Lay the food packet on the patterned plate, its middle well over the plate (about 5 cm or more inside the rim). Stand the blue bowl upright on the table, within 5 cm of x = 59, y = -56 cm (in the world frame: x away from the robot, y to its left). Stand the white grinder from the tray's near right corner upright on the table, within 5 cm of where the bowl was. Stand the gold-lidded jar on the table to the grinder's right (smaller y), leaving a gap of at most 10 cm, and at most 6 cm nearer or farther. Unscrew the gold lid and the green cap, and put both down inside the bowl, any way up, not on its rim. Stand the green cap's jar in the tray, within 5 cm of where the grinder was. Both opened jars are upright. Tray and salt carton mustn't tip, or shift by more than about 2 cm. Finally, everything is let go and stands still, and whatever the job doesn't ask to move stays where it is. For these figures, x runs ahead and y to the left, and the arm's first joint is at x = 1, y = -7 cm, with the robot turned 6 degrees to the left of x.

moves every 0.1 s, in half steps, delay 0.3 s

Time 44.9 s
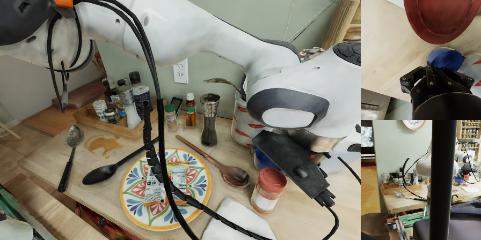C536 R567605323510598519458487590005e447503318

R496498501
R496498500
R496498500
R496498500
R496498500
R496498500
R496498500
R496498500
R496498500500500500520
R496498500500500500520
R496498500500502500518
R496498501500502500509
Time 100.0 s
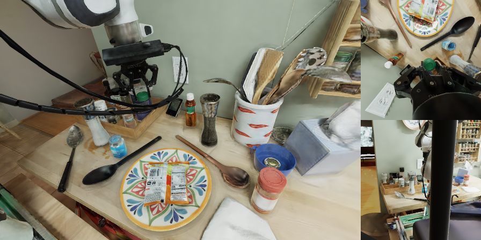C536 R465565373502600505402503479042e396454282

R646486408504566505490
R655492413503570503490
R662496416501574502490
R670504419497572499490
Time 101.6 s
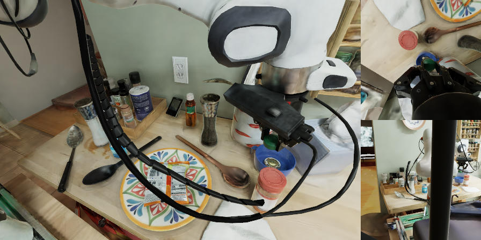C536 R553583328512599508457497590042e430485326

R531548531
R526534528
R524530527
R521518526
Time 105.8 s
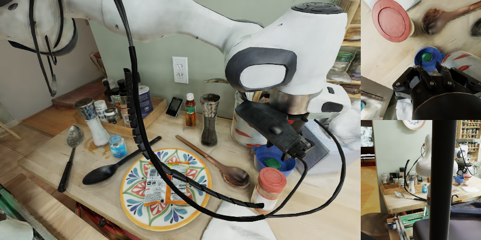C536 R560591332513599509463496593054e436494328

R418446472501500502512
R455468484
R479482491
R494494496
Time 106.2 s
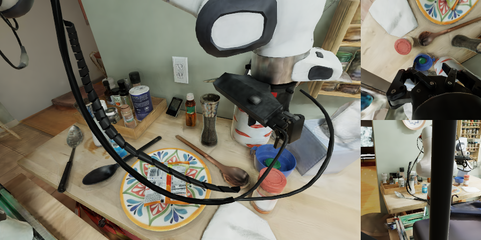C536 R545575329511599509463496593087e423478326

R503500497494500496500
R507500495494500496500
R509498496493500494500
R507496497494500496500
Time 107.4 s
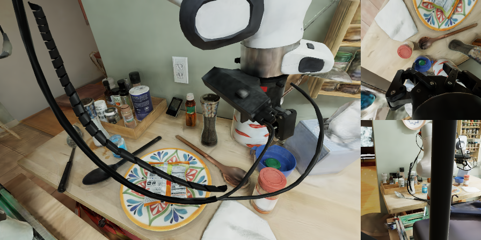C536 R541572328511599508463497593089e418473323

hold
hold
hold
hold
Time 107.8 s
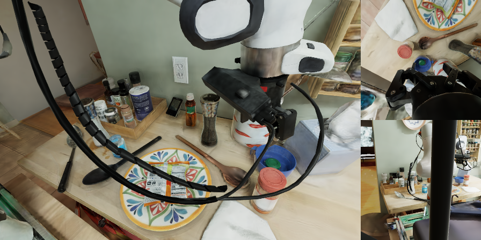C536 R541572328511599508463497593089e418473323

hold
hold
hold
hold
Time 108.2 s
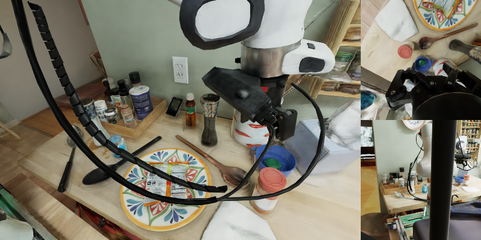C536 R541572327511599508463497593089e419473323

done
